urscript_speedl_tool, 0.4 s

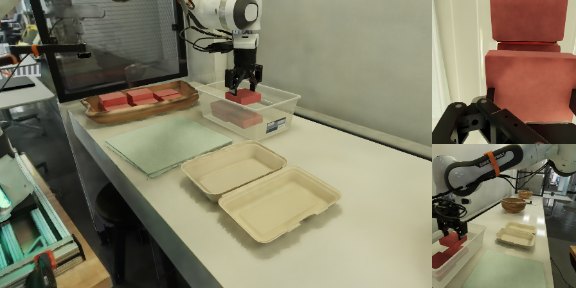R 79 311 973, -5 100 0, 81 4 59, 78. Camera 409, -2 45 89, 100 5 0

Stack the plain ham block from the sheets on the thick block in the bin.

speedl(in_tool([0.000, -0.001, 0.050, 0.00, -0.01, 0.01]), a=5)
rq_move(145)
